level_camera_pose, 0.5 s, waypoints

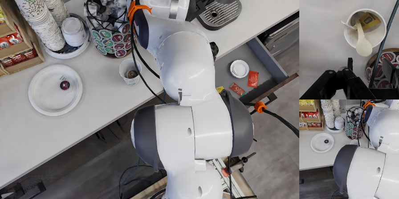R 48 894 550, -9 99 10, -76 0 -65, 52. Camera 1086, 0 96 26, 100 0 0
R512723387491599510424500435052

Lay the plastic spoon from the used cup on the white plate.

R510738388490599510428500431052
